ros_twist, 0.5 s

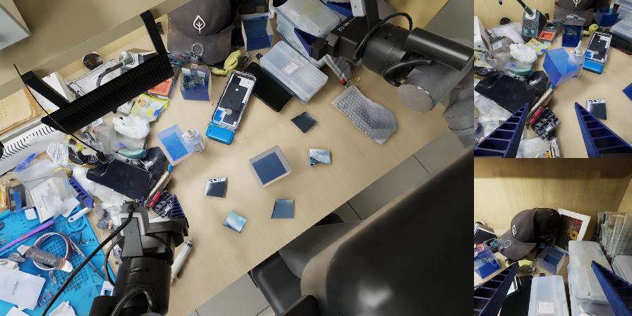R 442 -220 214, 96 14 -26, 15 -99 1, 103. L 297 283 134, 76 -40 -51, -47 -88 0, 67. Camera 144 183 732, 22 -15 -96, -55 -84 0

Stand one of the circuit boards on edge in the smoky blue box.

right_twist: {linear: {x: 0.000, y: 0.000, z: 0.000}, angular: {x: 0.00, y: 0.00, z: 0.00}}
right_gripper: {position: 0.103}
left_twist: {linear: {x: -0.041, y: -0.105, z: -0.068}, angular: {x: -0.02, y: -0.06, z: -0.15}}
left_gripper: {position: 0.066}
